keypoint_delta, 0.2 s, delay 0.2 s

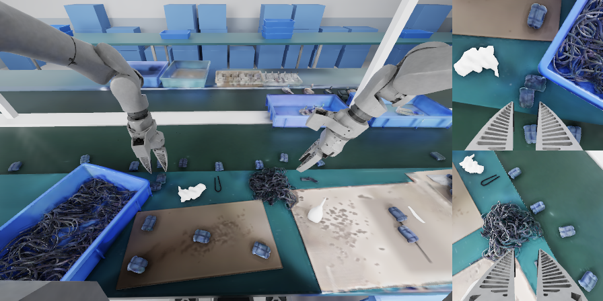R 281 484 468, -31 94 15, 44 0 90, 44. L -267 531 487, 0 100 0, -98 0 -18, 45. Base. Camera 596, 0 67 75, 100 0 0

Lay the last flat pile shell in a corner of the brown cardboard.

R500500500498500496502500504 L500500501494500500504500498 B500500500
